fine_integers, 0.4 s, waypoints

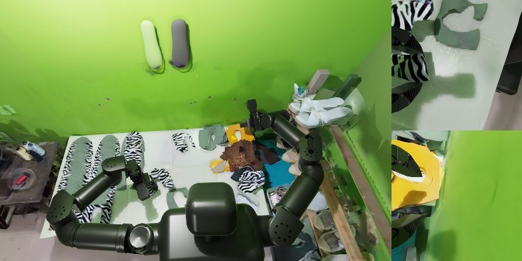R 634 -312 131, 50 -1 -86, 13 -99 8, 68. L 271 284 63, -15 -17 -97, -35 93 -11, 53. Camera -90 49 1233, 54 -3 -84, -6 -100 -1
63443,-31205,13116,29782,2239,8019,6836,27128,28365,6290,5206,-29117,2097,5290

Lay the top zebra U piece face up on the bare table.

63469,-31198,13142,29776,2225,8031,6922,14502,34321,8406,3820,-30621,54,3946
